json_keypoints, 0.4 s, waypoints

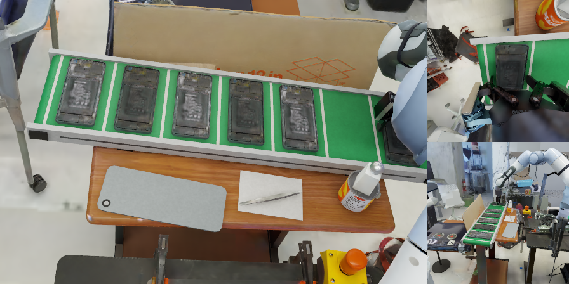R 593 -389 44, 0 0 -100, 17 99 -1, 88. Camera 1 200 893, 54 -18 -82, -9 -98 15
{"arm": {"points": [593.6, -388.8, 163.8, 584.4, -442.5, 44.0, 602.4, -336.2, 43.5]}}

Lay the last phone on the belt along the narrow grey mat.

{"arm": {"points": [592.1, -388.7, 165.6, 582.7, -442.0, 45.8, 600.7, -335.8, 45.5]}}
